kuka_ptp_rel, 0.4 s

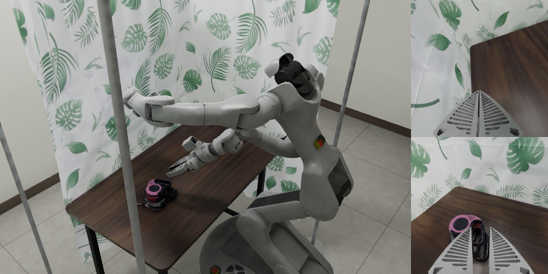R joints -62 18 -60 -117 11 -67 -50, 379 254 154, 71 31 -63, 40 -91 1, 36. L joints -50 48 116 -82 -46 0 -46, 628 67 225, 20 -61 -76, -95 8 -31, 0. Camera -562 1275 1283, 49 -66 -56, -81 -59 0

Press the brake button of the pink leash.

R: PTP_REL {A1 -2.09, A2 -1.17, A3 -1.64, A4 -4.98, A5 -3.17, A6 -2.97, A7 2.39}
R: GRIP(40.6)
